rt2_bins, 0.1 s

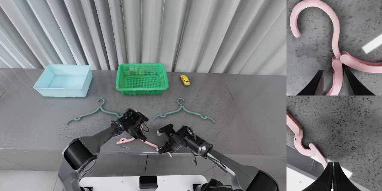R 198 -143 35, 10 6 -99, 44 -90 -1, 0. L 279 46 19, 3 0 -100, -63 -77 -2, 25. Camera -47 16 788, 63 -3 -78, -2 -100 2

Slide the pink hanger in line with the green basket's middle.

0 128 129 129 129 128 130 255 128 128 135 125 124 128 187
